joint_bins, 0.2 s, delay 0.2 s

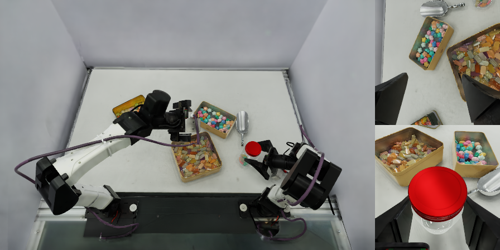R joints -38 80 31 -53 -53 74, 206 -265 85, 39 71 -58, 88 -47 1, 72. L joints -45 77 69 -26 23 48, 256 -3 249, 28 -81 -51, -87 1 -49, 80. Camera -175 10 943, 52 -1 -86, 0 -100 1

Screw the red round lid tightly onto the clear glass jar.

128 129 127 128 126 127 109 128 128 128 128 128 128 236
